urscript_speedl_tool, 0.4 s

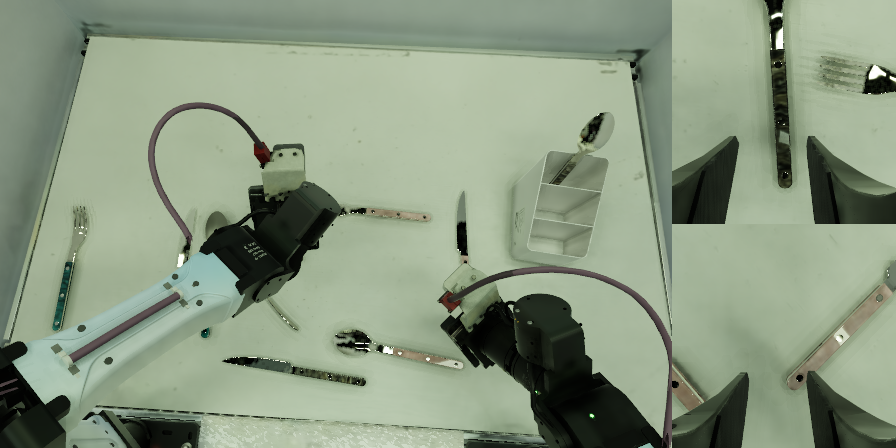R 191 679 48, -40 75 53, 72 -10 68, 36. L -79 675 202, -4 75 66, 100 0 5, 43. Camera 749, -1 96 28, 100 1 0

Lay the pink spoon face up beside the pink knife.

speedl(in_tool([-0.012, -0.059, -0.017, 0.36, -0.10, -0.37]), a=5) # right
rq_move(136) # right
speedl(in_tool([-0.001, -0.001, 0.000, 0.00, -0.01, 0.00]), a=5) # left
rq_move(130) # left
